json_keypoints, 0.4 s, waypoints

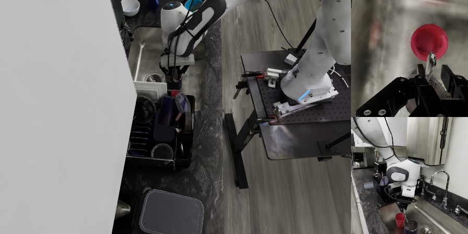R 555 -97 31, -2 20 -98, 100 1 -2, 29. Camera 598 572 926, -3 -46 -89, -100 7 0
{"arm": {"points": [557.5, -121.0, 149.0, 530.5, -97.2, 32.0, 579.4, -96.8, 31.0]}}

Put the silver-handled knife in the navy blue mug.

{"arm": {"points": [557.9, -125.4, 169.4, 527.7, -101.7, 52.5, 582.9, -101.1, 51.3]}}
